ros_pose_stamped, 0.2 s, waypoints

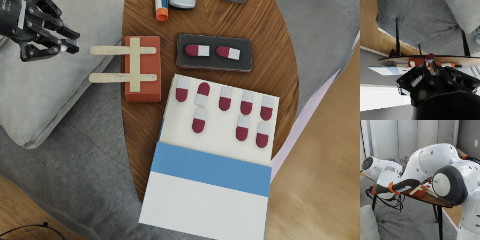R 584 -261 66, 8 -61 -79, 99 12 0, 25. Camera 299 -480 629, 27 0 -96, 10 -99 3
pose: {position: {x: 0.5842, y: -0.2605, z: 0.0658}, orientation: {x: 0.626, y: 0.708, z: -0.215, w: 0.246}}
gripper: {position: 0.0246}

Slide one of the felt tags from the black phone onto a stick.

pose: {position: {x: 0.5806, y: -0.2627, z: 0.0502}, orientation: {x: 0.622, y: 0.713, z: -0.210, w: 0.246}}
gripper: {position: 0.0000}
